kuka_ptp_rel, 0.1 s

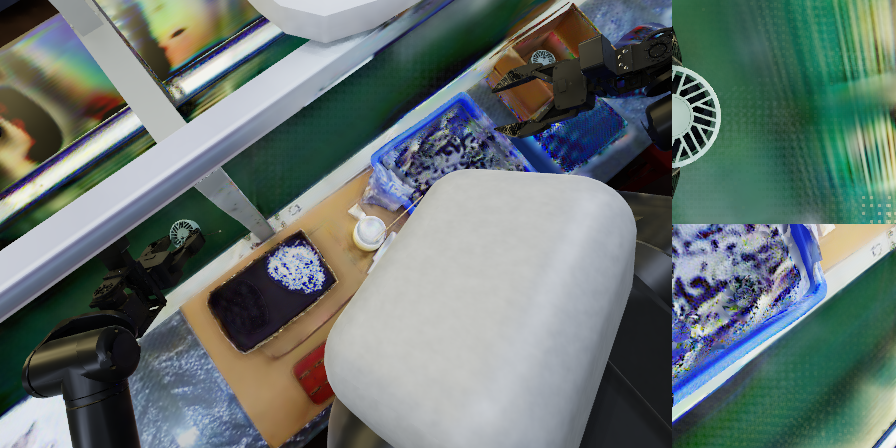R joints 54 -33 -57 -127 -12 11 71, 254 -438 192, 50 45 -74, 80 -57 19, 72. L joints -12 48 -16 -106 59 56 -3, 486 219 65, 51 -45 -73, -46 -86 22, 63. Camera 157 50 852, 17 -13 -98, -62 -78 0

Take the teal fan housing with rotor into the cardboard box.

R: PTP_REL {A1 -1.07, A2 1.08, A3 3.03, A4 0.47, A5 -1.17, A6 -4.25, A7 -0.01}
R: GRIP(70.8)
L: PTP_REL {A1 8.18, A2 2.44, A3 5.71, A4 -2.64, A5 2.64, A6 -4.74, A7 -4.15}
L: GRIP(52.7)
